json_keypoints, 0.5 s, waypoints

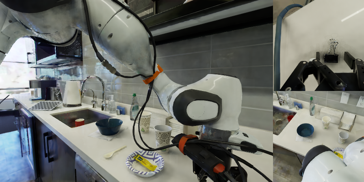R 503 -357 20, -1 2 -100, 49 87 1, 56. Camera 107 -435 359, 73 67 -10, 68 -74 0
{"arm": {"points": [504.2, -359.5, 139.5, 484.1, -390.3, 19.1, 521.0, -324.1, 19.9]}}

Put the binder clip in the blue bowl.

{"arm": {"points": [508.2, -360.6, 133.5, 503.1, -369.0, 13.5, 513.1, -351.6, 13.5]}}
